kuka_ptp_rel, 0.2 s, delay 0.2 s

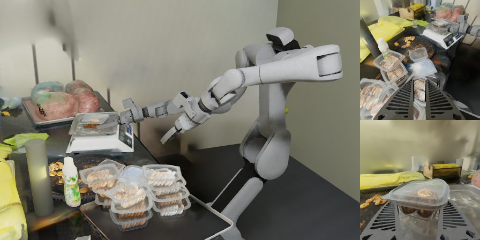R joints -80 -23 13 -80 20 -12 8, 478 -503 142, 97 -14 -20, -14 -99 0, 108. L joints -68 76 160 -128 -87 30 -10, 260 124 281, 43 -56 -71, -79 -61 0, 28. Base. Camera 581 1455 859, -25 -90 -34, -96 27 0

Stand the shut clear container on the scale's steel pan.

R: PTP_REL {A1 0.42, A2 0.15, A3 -0.13, A4 1.11, A5 -0.17, A6 1.14, A7 0.22}
R: GRIP(67.0)
L: GRIP(29.9)
